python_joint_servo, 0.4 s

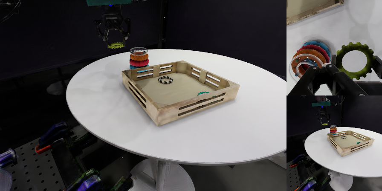R joints 15 6 9 -126 -4 133 -26, 505 219 131, 4 -2 -100, -81 59 -5, 64. Camera 177 -329 267, 56 64 -52, 75 -66 -1
arm.servo_j([0.254, 0.097, 0.165, -2.191, -0.075, 2.319, -0.452])
arm.gripper.move(0.064)

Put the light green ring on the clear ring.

arm.servo_j([0.194, 0.361, 0.139, -1.770, -0.058, 2.121, -0.625])
arm.gripper.move(0.025)
